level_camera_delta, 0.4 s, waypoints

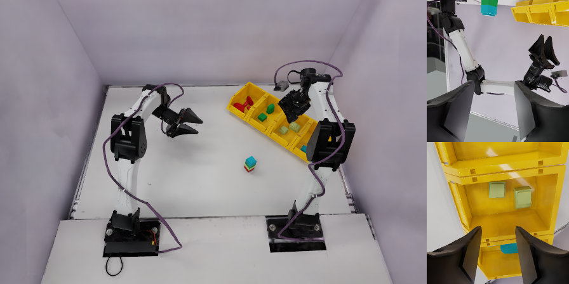R 340 810 614, -17 95 27, 73 -7 68, 42. L -66 780 538, 83 46 -31, 30 10 95, 52. Camera 947, 0 86 51, 100 0 0

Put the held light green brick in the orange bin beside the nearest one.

R499490499502500500499 L500499501500500500501
